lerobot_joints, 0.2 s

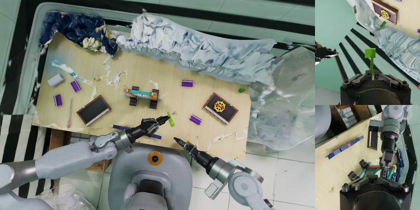R joints -82 -46 33 130 19 22 2, 384 -70 297, 32 72 -62, 40 49 78, 0. L joints 155 31 -86 -121 64 27 -10, 469 -25 276, 57 -82 -3, 62 46 -64, 6. Camera 473 15 987, 6 2 -100, 15 -99 -1
{"right_j1.pos": -81.9, "right_j2.pos": -46.2, "right_j3.pos": 33.0, "right_j4.pos": 130.1, "right_j5.pos": 19.1, "right_j6.pos": 21.9, "right_j7.pos": 2.1, "right_grip.pos": 0, "left_j1.pos": 154.9, "left_j2.pos": 31.0, "left_j3.pos": -86.4, "left_j4.pos": -121.1, "left_j5.pos": 63.8, "left_j6.pos": 26.8, "left_j7.pos": -10.0, "left_grip.pos": 6}

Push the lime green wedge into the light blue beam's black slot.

{"right_j1.pos": -89.3, "right_j2.pos": -43.8, "right_j3.pos": 33.4, "right_j4.pos": 126.8, "right_j5.pos": 26.6, "right_j6.pos": 21.4, "right_j7.pos": 4.5, "right_grip.pos": 0, "left_j1.pos": 154.9, "left_j2.pos": 31.0, "left_j3.pos": -86.4, "left_j4.pos": -121.1, "left_j5.pos": 63.8, "left_j6.pos": 26.8, "left_j7.pos": -10.0, "left_grip.pos": 0}
